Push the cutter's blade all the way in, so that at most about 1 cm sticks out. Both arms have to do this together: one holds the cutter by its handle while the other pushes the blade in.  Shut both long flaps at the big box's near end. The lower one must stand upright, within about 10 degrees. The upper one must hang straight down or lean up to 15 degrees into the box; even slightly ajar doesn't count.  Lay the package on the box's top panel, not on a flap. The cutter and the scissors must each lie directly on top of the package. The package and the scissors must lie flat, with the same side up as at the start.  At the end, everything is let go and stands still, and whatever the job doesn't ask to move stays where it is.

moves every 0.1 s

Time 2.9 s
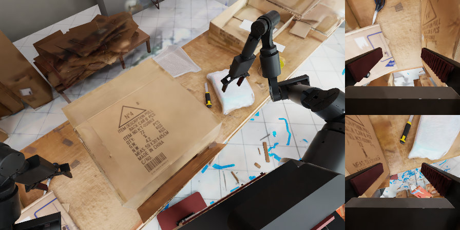C559 R578701405498600501590501543088e622670376 L385702284500600499587500549088e381674238

R500503499499499500500e502501499
R500508498499496501500e507503497
R502517493497493502500e515508492
R503527486495491503500e522512488
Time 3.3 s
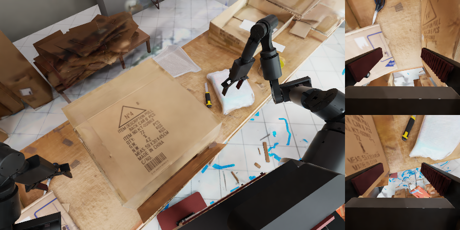C559 R579707402497600496587505550087e626673373 L385702284500600499587500549088e381674238

R504535479493489505500e529515483
R506540471490488507500e535516478
R507543463488488508500e540515474
R508543455487489510500e545513470
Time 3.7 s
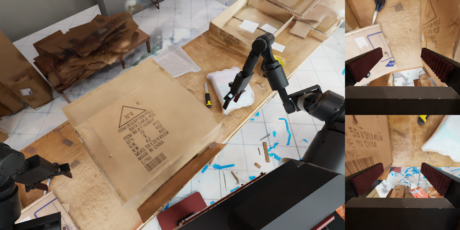C559 R580724388487597479575524562087e641679363 L385702284500600499587500549088e381674238

R510539448485490513500e549510465
R511532445484493515500e552506461
R511525445484498516500e553500458
R511516447485502517500e554494456
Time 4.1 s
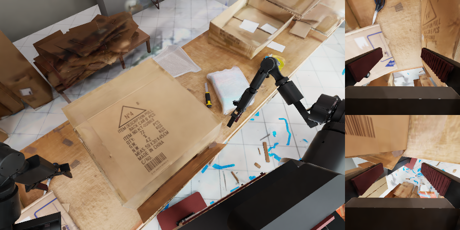C559 R583736364468583455560555559087e662681347 L385702284500600499587500549088e381674238

R512508453486506518500e553488454
R513501462488510517500e551483453
R514495473489514515500e547477455
R516491484491516513500e543473457
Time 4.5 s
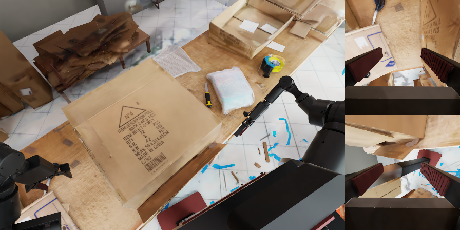C559 R587736350441563450550578538087e682674328 L385702284500600499587500549088e381674238

R520491494493518511500e538469459
R523491504496519509500e533467462
R526492510497520506500e528467466
R527493513498518503500e523468471
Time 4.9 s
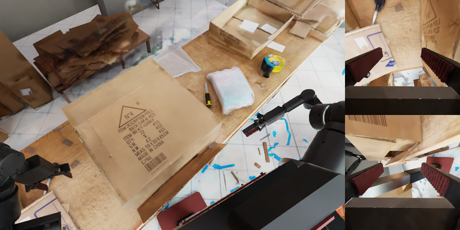C559 R597732352421551466548586519087e695661313 L385702284500600499587500549088e381674238

R526495515499516502500e518472478
R523496515500513501500e513476483
R518497511500509500500e509482488
R510498506500505500500e505490494
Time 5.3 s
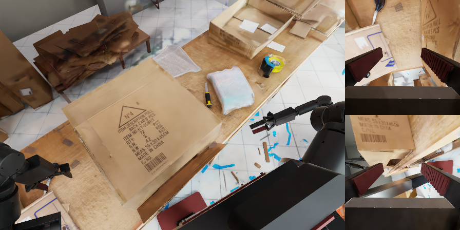C559 R606731357416550480549587510087e700652306 L385702284500600499587500549088e381674238

R503499503e502496498
hold
R498498500
R497498500
R498499501
R499499500
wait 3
R498502498e499501497
R493509492501502502500e498502490
